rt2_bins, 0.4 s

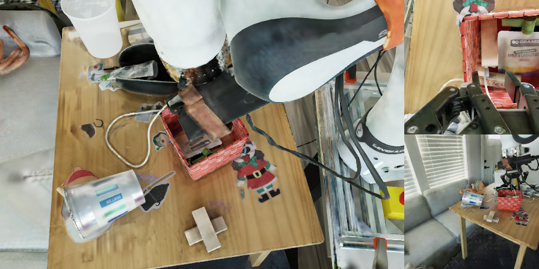R 413 78 113, -15 -14 -98, 86 47 -20, 37. Camera 414 391 625, 3 -45 -89, -100 -6 0

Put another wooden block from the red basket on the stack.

0 124 133 112 97 104 143 164
